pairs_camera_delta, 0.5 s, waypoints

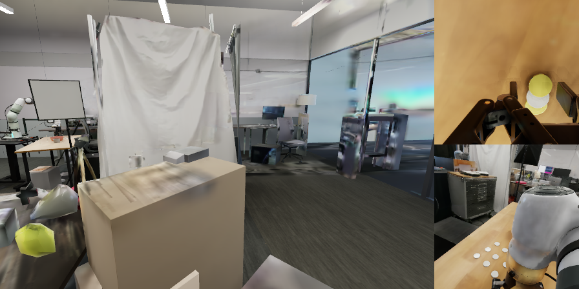R -2686 -142 3580, 0 98 19, 69 -14 71, 46. Camera 615, 0 -98 -20

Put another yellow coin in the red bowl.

position x=+2 y=+15 z=+5 rotation rx=+0.4 ry=+1.6 rz=+0.0 grip=-1
